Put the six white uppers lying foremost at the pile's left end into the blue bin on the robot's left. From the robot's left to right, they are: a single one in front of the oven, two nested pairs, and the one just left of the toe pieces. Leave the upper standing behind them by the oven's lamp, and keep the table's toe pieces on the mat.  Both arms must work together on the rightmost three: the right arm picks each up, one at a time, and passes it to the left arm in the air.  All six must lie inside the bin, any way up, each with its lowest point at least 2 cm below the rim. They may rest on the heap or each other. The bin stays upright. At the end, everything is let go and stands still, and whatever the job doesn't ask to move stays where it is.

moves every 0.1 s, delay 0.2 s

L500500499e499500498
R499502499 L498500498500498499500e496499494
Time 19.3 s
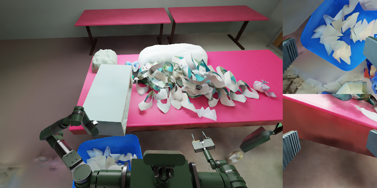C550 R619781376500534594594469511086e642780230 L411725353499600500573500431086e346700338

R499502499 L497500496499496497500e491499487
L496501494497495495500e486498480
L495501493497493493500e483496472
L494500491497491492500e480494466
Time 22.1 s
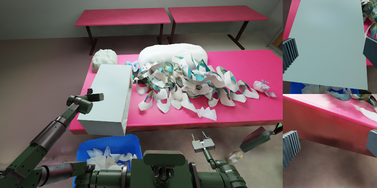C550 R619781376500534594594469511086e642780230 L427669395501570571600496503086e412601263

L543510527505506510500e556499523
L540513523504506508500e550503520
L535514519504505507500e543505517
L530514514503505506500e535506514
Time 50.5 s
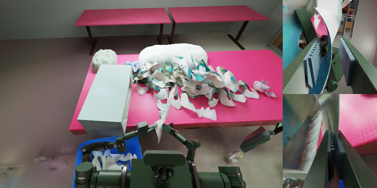C550 R537751386446535577562578508004e574789276 L526732371590512541505402520007e388766337

L500500499500500500493
L499500500500500500493
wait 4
R500500500500500500534
R500500500500500500534
R500500500500500500519
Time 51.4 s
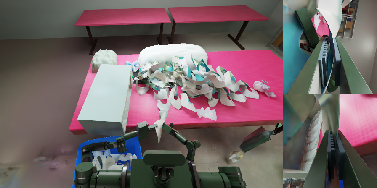C550 R538751386446535577562578508017e574789276 L526732370590512541504402520006e388766337

hold
hold
hold
hold
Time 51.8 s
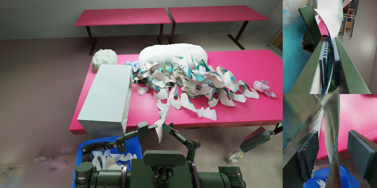C550 R537751386446535577562578508037e575789278 L526732370590512541504402520006e388766337

R513490496
R526481492
R525481493e524507531
R521484494e528507531
R512491497
R502497500
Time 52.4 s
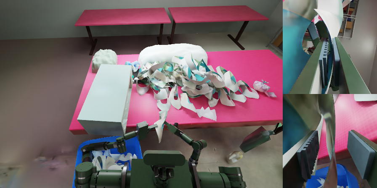C550 R548743383446535577562578508037e580790285 L526732370590512541504402520006e388766337

hold
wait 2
L496507498501499502494e498504494
L484528494504496508494e491512478
L468552488506492516494e483520459
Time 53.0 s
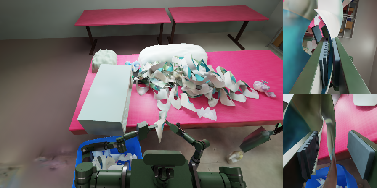C550 R548742383446534577562578508037e582790288 L525732370590512541505402518006e387768333

L454567479507490522494e477523442
L443570468508490526494e472521429
L436564461507491528494e471514423
L434553458504493527494e472505426
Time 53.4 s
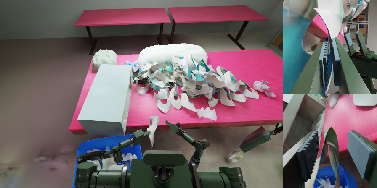C550 R548742383446534577562578508037e582790288 L503761360573536558539408507006e377774310

L439540459502495524494e475498435
L451527466501496519494e481495449
L471515479500498512494e491496470
L489505492500499505494e497499490
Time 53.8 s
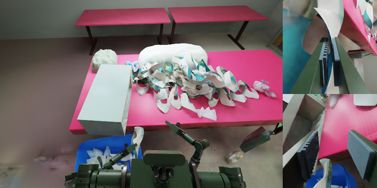C550 R548742383446534577562578508037e582790288 L480776347555553565565424507006e368776289

L498501498
hold
hold
hold
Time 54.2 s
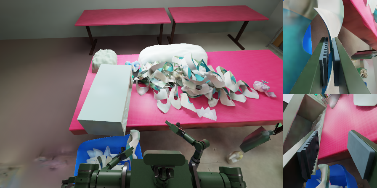C550 R548742383446534577562578508037e582790288 L478777344552555565568427507006e366775281

L491515497498498504494e497498494
L467551484493493515494e492495476
L438585462487489529494e489490456
L417595438484489537494e486483446
L411579423485492538495e484477445
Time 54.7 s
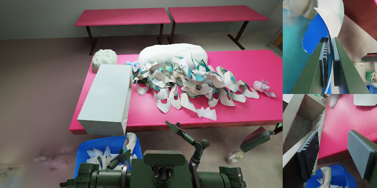C550 R548742383446534577562578508037e582790288 L463797337531571563582446521005e363772274

L422553424488496533495e486476454
L450527448493498520495e491483471
L481509479497500507495e496492489
L497501496
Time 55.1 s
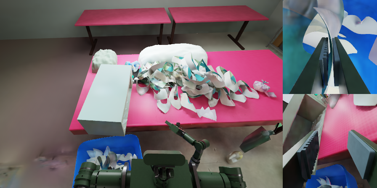C550 R548742383446534577562578508037e582790288 L431822309489585551594492533005e358765257

hold
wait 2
L500506500
L500512500
L500512500
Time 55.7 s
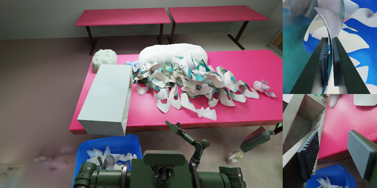C550 R548742383446534577562578508037e582790288 L430823308489586551594493533005e357764255

L500509500
L500508500
L500505500500499500535
L500501500500499500535
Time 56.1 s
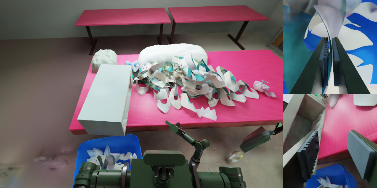C550 R548742383446534577562578508037e582790288 L431828308489586551594493532005e357764255

L500500500500500500522
hold
hold
hold
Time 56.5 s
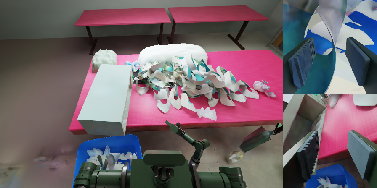C550 R548742383446534577562578508037e582790288 L430828308488586550594493533040e357764255

hold
L501488496
L502475492
L502469489
L503467489
L502481493e507501486
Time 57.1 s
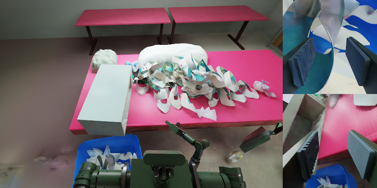C550 R548742383446534577562578508037e582790288 L431819306488585551594493533040e358764253

L501496498e503500491
hold
hold
hold
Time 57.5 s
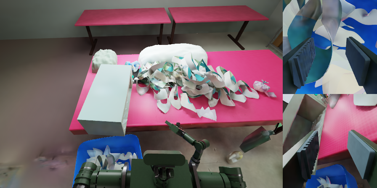C550 R548742383446534577562578508037e582790289 L431814304488585551594493533040e360764249

R504501506e500499506
R516505524498502498500e502497520
R532509546497504496500e504493538
R546508563498504495500e507489551
R557504572497504496500e509482561
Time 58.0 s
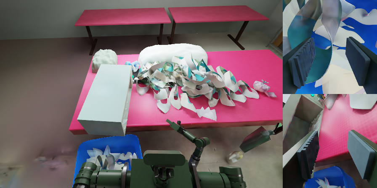C550 R555745393449538577564577504037e583788298 L431814304488585551594493533040e360764249

R562496575497503499500e510474569
R562486572498502503500e511467570
R557479564499499505500e511461566
R549472556501497507500e511457562
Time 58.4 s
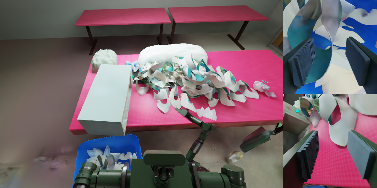C550 R581745423453543577566575498037e587778323 L431814304488585551594493533040e360764249

R537468545502495509500e511456553
R526468535503494509500e510460543
R516472524503495507500e507468530
R508482513502497504500e504480517
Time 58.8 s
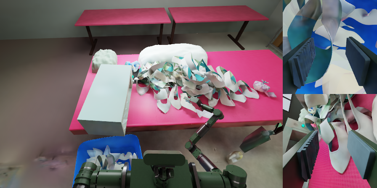C550 R599732444442534574556583505037e592762345 L431814304488585551594493533040e360764249

R503492504e502492506
hold
hold
hold
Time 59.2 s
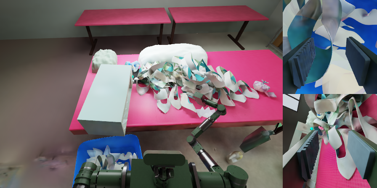C550 R600729446440532573553584507037e594755351 L431814304488585551594493533040e360764249

hold
R509508506499500500500e503497503
R530527517494501500500e510489510
R547547524489502501500e518479518
R546555523488499502500e522474521
R531551518489494504500e524472520
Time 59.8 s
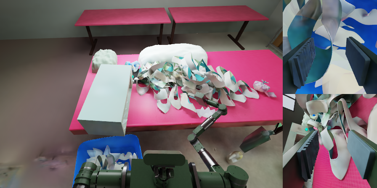C550 R612741452441538571553585499037e598751355 L431814304488585551594493533040e360764249

R515536511493492504500e522474517
R505520505497495503500e512484509
R501506502e504494503
hold
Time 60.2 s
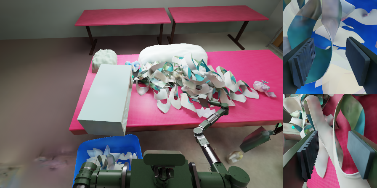C550 R620758457433543560549587494037e606742361 L431814304488585551594493533040e360764249

hold
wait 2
R496503503
R492505507499499499500
R493505507
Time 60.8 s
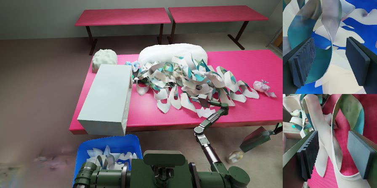C550 R620759458433542560549587494037e606741361 L431814304488585551594493533040e360764249

R493504507e504508496
R491505507e504510495
R490507507
R494505505
